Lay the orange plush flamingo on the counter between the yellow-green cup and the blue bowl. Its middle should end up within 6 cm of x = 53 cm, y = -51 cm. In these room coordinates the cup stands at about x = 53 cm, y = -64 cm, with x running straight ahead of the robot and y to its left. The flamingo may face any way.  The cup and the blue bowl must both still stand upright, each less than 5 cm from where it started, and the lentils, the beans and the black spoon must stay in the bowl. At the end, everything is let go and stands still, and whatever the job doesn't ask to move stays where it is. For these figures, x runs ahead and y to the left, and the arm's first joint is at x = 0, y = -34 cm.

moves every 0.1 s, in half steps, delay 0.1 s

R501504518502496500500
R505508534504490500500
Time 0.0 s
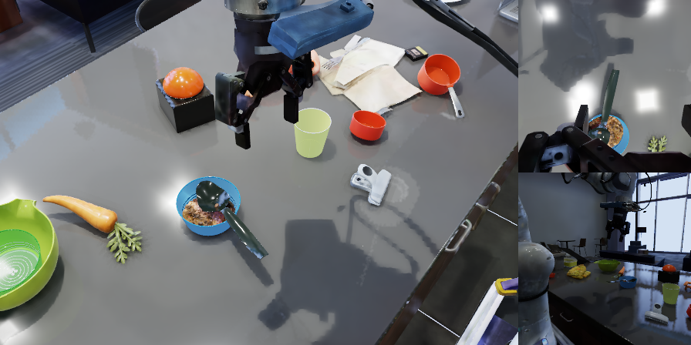C549 R503619368504597476429486431084e581543298

R509516570508482500500
R512524603512474500500
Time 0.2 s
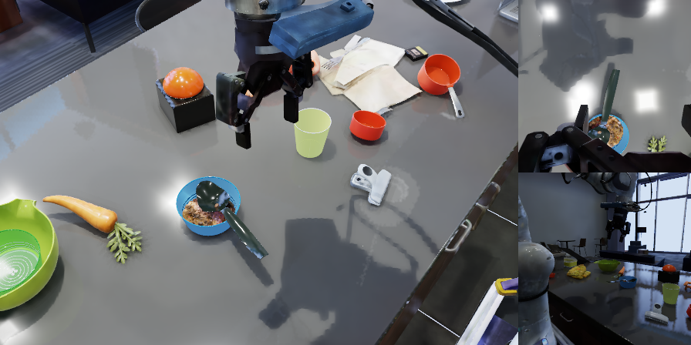C549 R503620369504597476430486430084e581543298

R514530637516466501500
R514532657518460501500
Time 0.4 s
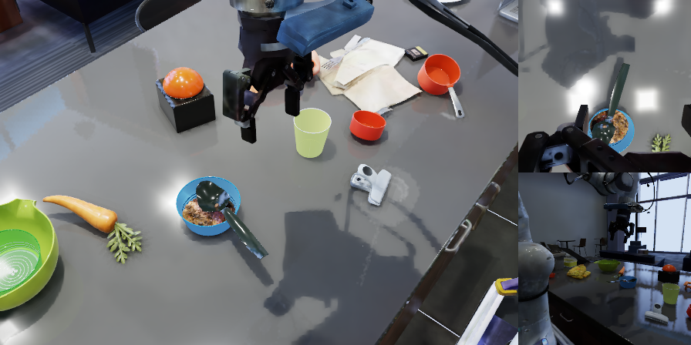C549 R504622375505598479435487425084e580543300

R513534669520458499500
R513534673520456499500
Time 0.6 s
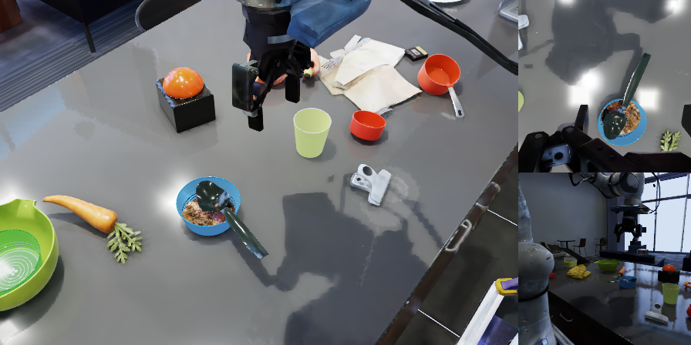C549 R506625385505599484442490419084e577544303

R513532675520456499500
R515530675520456499500
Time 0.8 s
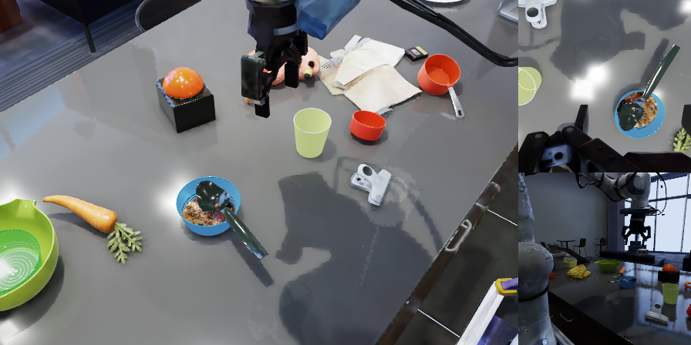C549 R507628397506599490451494413084e573544308

R515530675520456499500
R515530675522456499500
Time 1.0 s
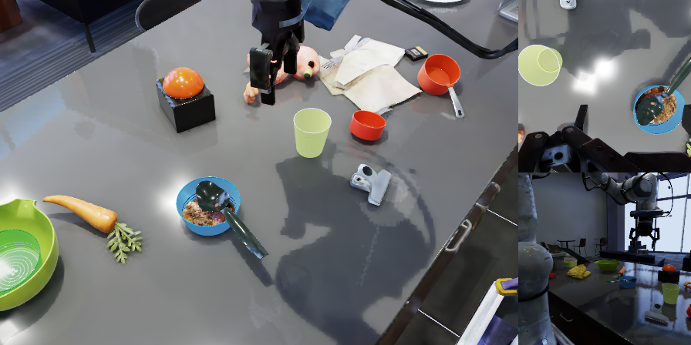C549 R508630409506600495461498408084e569546312

R515530673522456497500
R517530673522456497500
